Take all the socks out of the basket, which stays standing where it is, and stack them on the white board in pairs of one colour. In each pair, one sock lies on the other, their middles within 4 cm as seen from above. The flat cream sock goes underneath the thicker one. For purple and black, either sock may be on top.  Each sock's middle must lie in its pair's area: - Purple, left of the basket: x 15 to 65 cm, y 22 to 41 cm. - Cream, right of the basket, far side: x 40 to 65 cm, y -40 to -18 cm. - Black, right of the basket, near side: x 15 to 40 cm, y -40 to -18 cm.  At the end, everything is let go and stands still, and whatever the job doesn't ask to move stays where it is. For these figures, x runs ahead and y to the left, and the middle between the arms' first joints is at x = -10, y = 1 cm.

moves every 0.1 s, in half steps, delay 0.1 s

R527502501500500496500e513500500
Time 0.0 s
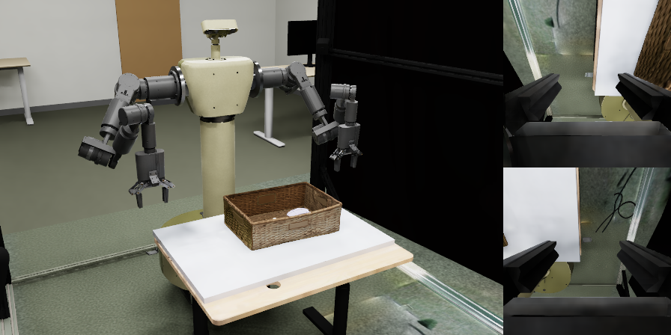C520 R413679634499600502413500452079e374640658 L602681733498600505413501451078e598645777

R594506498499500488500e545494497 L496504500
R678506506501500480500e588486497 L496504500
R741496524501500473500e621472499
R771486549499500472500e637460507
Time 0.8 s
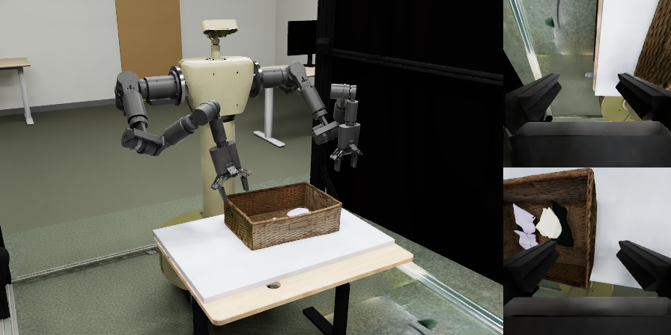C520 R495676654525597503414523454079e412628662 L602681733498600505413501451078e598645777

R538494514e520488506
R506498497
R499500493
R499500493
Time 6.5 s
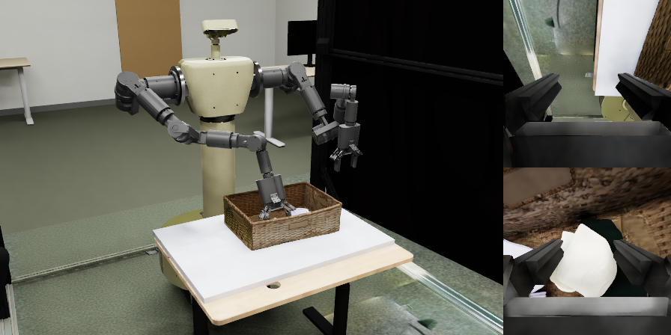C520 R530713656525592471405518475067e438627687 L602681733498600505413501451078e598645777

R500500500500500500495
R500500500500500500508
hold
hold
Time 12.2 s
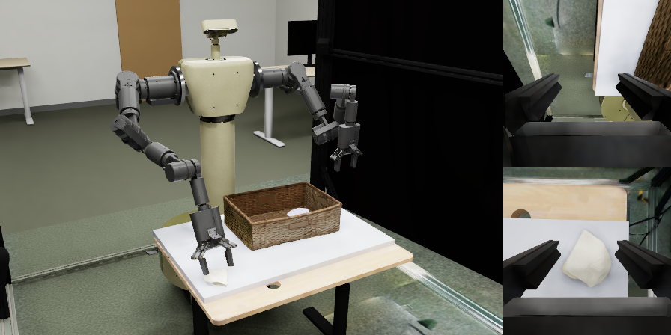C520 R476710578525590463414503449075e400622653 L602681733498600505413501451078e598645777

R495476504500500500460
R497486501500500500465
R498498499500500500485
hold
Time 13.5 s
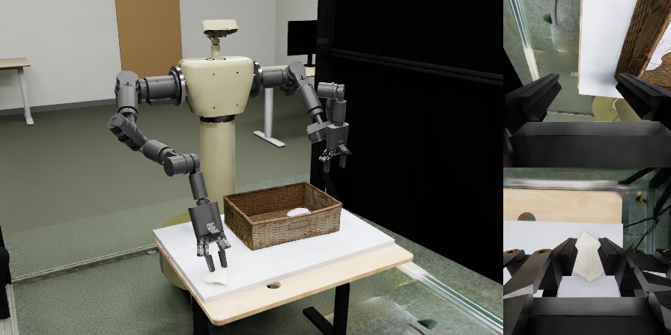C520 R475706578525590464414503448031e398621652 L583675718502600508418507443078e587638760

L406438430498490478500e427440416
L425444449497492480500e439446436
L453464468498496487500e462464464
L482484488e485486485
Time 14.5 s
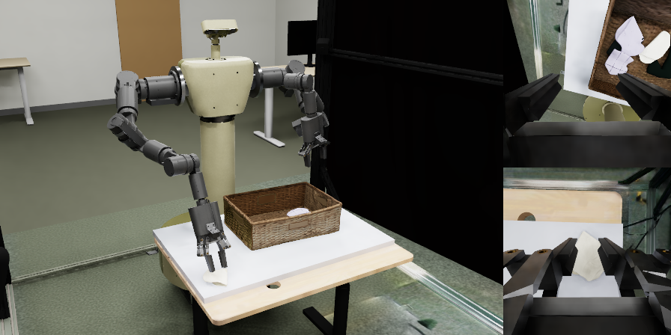C520 R475706578525590464414503448031e398621652 L567664707515599508424516437078e574627745

L479532471497470501500e490500497
L473546461499458502500e487498495
L470560454499450502500e483498493
L470570450497442501500e481498492
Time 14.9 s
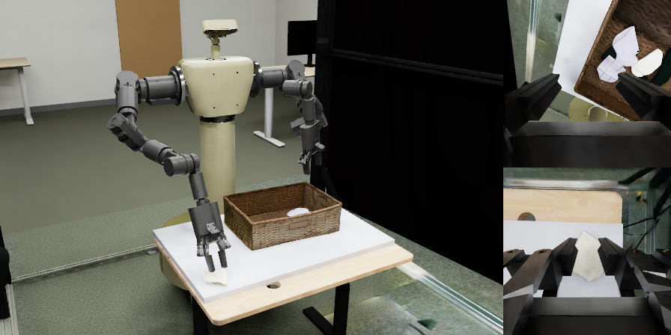C520 R475706578525590464414503448031e398621652 L563672700512599510443515419078e572627744

L474576452496438498500e481498492
L479580455496440495500e480498491
L488578459497442494500e479498493
L494572465497448494500e481496492
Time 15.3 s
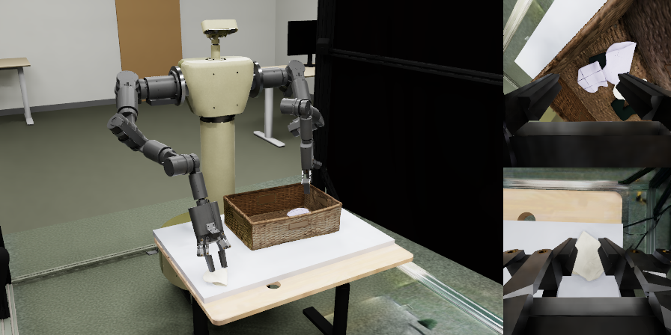C520 R475706578525590464414503448031e398621652 L558688690509599511485513402078e569627743

L498562474497456494500e485496494
L500546482498466495500e488498496
L501528489499480497500e492498498
L500510496498494499500e497502501
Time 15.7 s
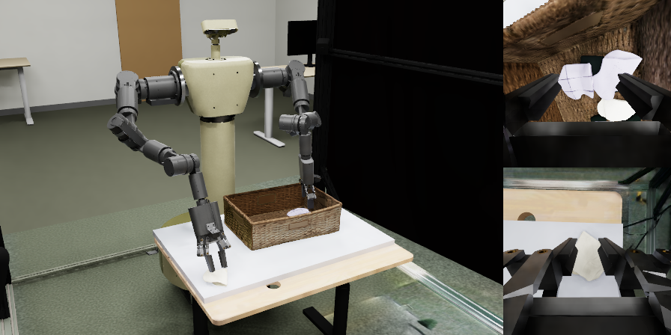C520 R475706578525590464414503448031e398621652 L558700686509599513515511402078e566626742

hold
hold
hold
hold
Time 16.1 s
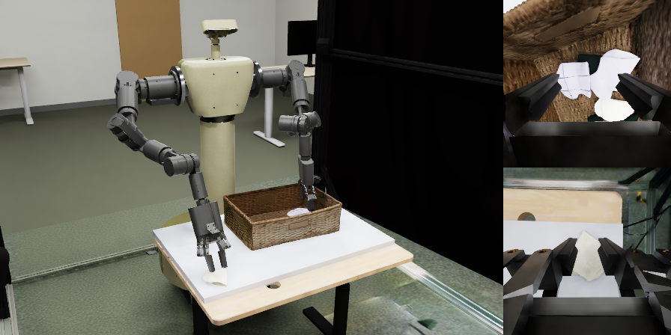C520 R475706578525590464414503448031e398621652 L557700685509599511516510402078e565626742

L502512501500500500460
L504524502500502500460
L503528504500502500463
L503526504500500500482e514498503
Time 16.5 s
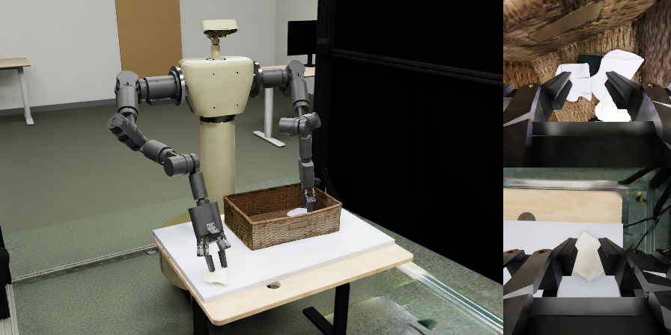C520 R475706578525590464414503448031e398621652 L558703685510599512516510402041e566627742

L504516502e518492500
L504514502500502500505
L502516501
L501516503
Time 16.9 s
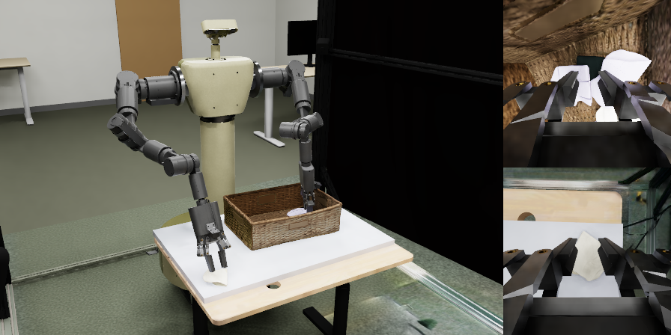C520 R475706578525590464414503448031e398621652 L558707685510599511516510402030e568628743

L501516503
L502514501
L502510501
L500504500500500500469
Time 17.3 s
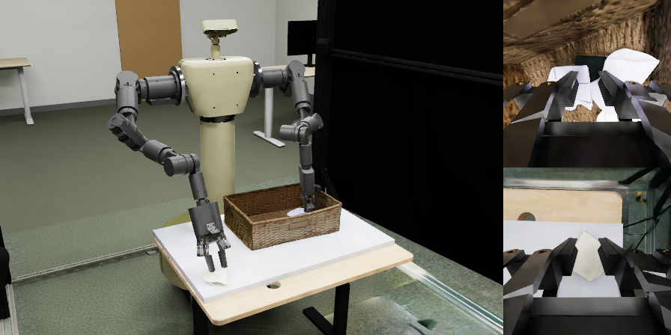C520 R475706578525590464414503448031e398621652 L559710686510599511516510402030e568629744

L500500500500500500469
L500500500500500500478
L499500502502500501490
L499500502502500501491
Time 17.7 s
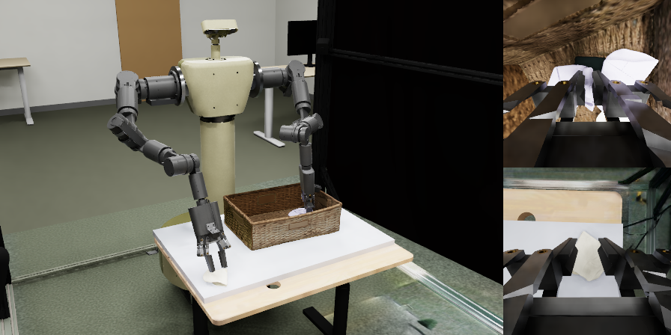C520 R475706578525590464414503448031e398621652 L559710686510599511516510402009e568629744

L500500500500500500491
L500500500500500500491
L500488500
L500476500
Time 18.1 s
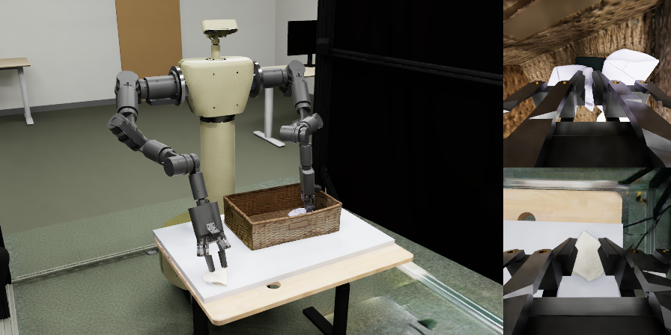C520 R475706578525590464414503448031e398621652 L559710686510599512515510402009e568629744

L500472500
L500472500
L500480500
L500492500e510490498
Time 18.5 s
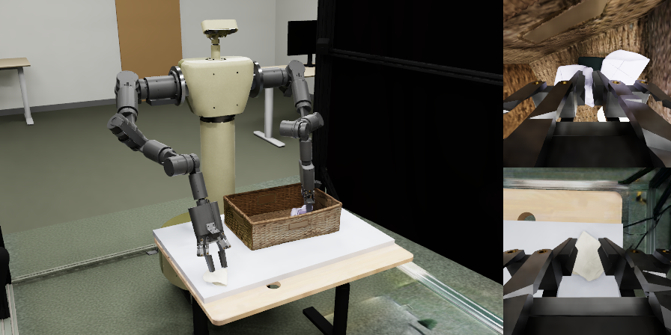C520 R475706578525590464414503448031e398621652 L559705686510599512515510402009e568627743

Le510492498
hold
hold
hold
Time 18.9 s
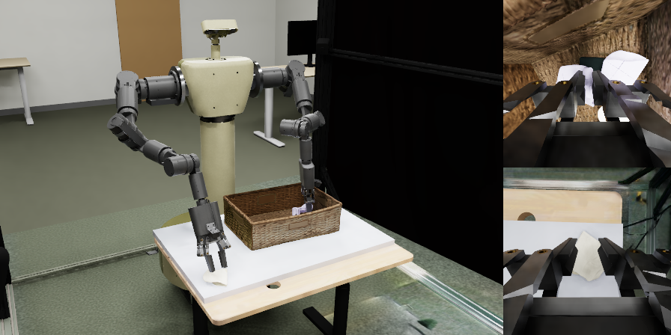C520 R475706578525590464414503448031e398621652 L559704686510599512515511402009e570626743

L500480500499496502491e505494498
L500432504500486504491e518478496
L502374513498478508491e533458493
L508336523498478508491e542446493
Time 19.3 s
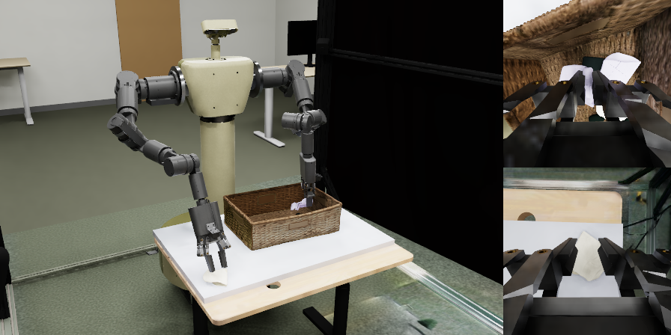C520 R475706578525590464414503448031e398621652 L558690688505599512525510404009e573621742

L518330534497482505491e541440495
L521352536496486503491e535448498
L518406526497492501491e523464499
L508464511e509484500
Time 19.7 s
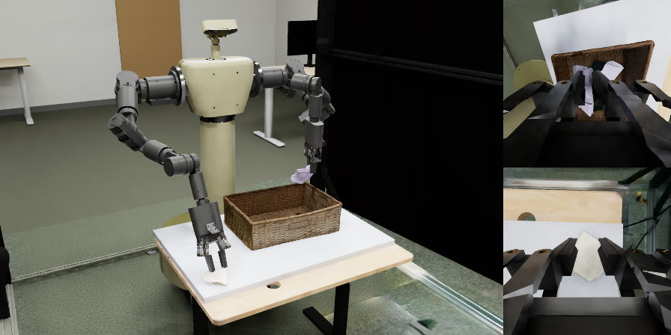C520 R475706578525590464414503448031e398621652 L562661694501600510535509407009e579613741

L503492504
hold
hold
hold
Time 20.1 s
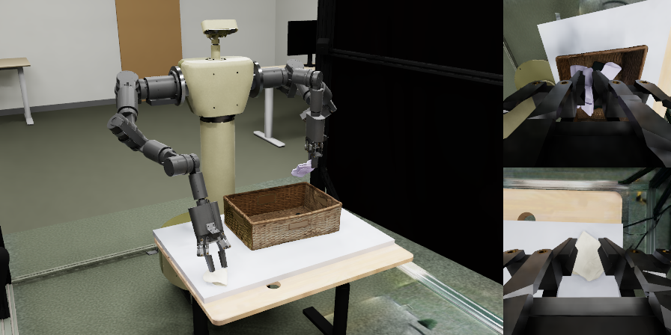C520 R475706578525590464414503448031e398621652 L562660694501600510535509407009e580611741

hold
hold
L558502527501496498491e526518519
L664502587506486494491e575548556
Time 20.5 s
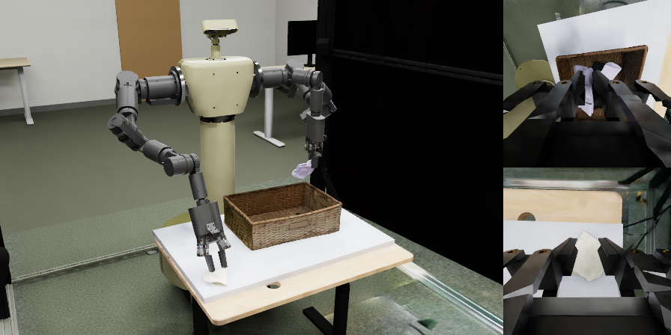C520 R475706578525590464414503448031e398621652 L566660696501600510536509407009e584613744

L686504610509480491491e581550568
L596502562506488494491e541524538
L519500515
L500500500
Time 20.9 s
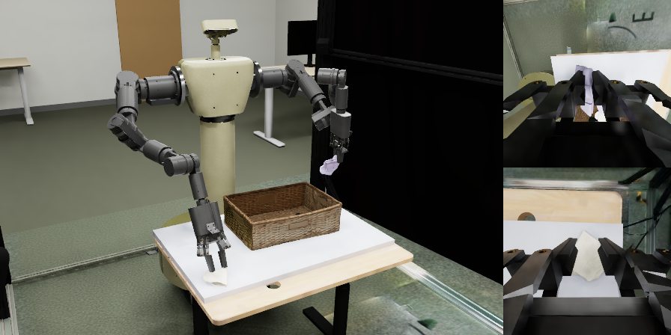C520 R475706578525590464414503448031e398621652 L590660710505599514544511411009e593619751

hold
hold
hold
hold
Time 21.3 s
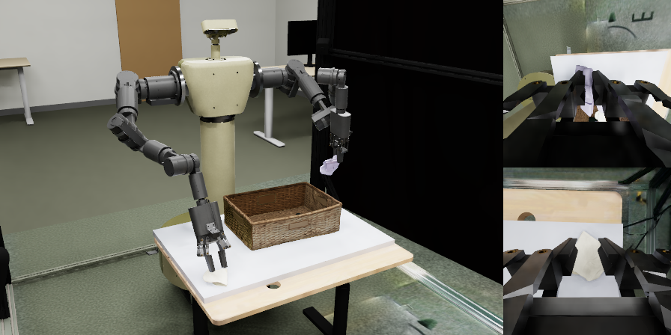C520 R475706578525590464414503448031e398621652 L590660710505599514544511411009e592622753

L501538512505506503491e497526510
L501622541516518504491e488580535
L498682572524526506491e477616556
L495652570521522507491e477596551
L496568537510510503491e489542526
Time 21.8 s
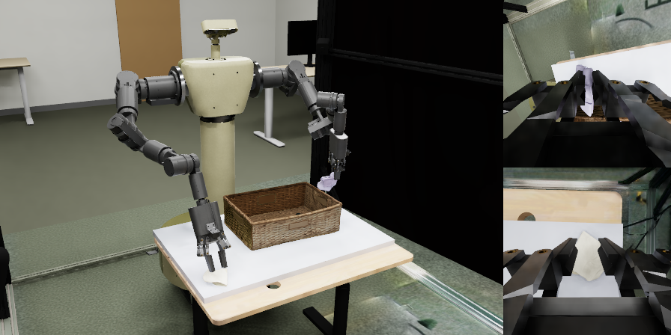C520 R475706578525590464414503448031e398621652 L589689722503596527528525407009e590634758

L500514509
hold
hold
hold
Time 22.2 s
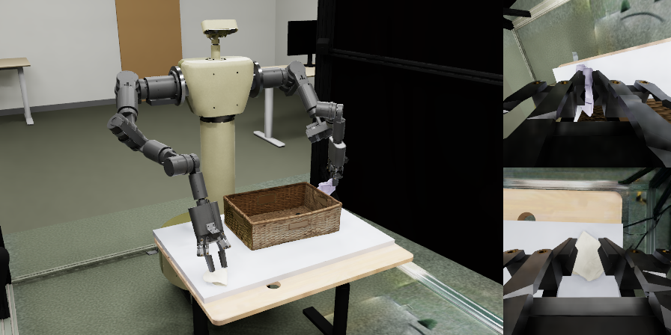C520 R475706578525590464414503448031e398621652 L589690723504596527527526407009e589638761

hold
hold
hold
L500510487498498499491e499498497
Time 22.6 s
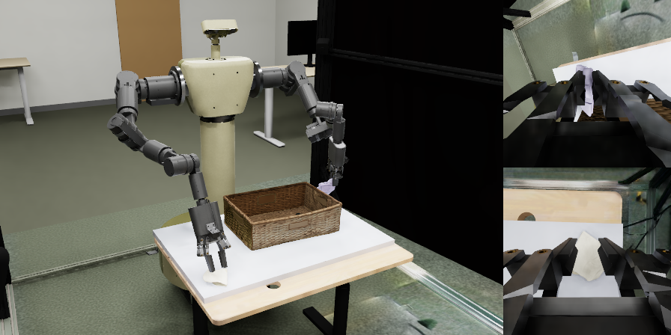C520 R475706578525590464414503448031e398621652 L589690723504596527527526407009e589638761

L506536455491498500492e497498496
L516564423485498499491e496498495
L531580403480498496492e495496493
L543580403477500492492e494498494
